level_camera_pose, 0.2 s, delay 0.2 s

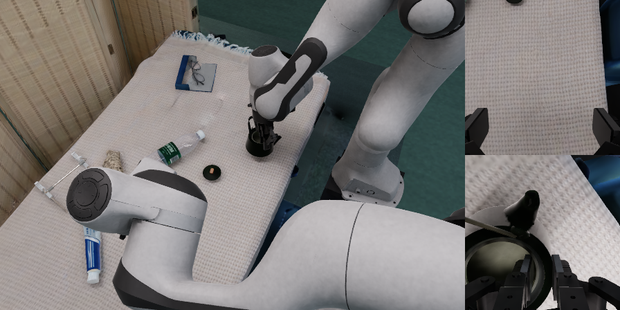R 96 959 705, 6 98 -19, 40 -20 -89, 15. L -143 716 327, 13 94 32, 89 3 -46, 85. Camera 1044, -1 82 57, 100 1 0
R524740426506598481540480411015 L464679332513594532589503454085

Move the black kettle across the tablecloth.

R521733423507598484540483410000
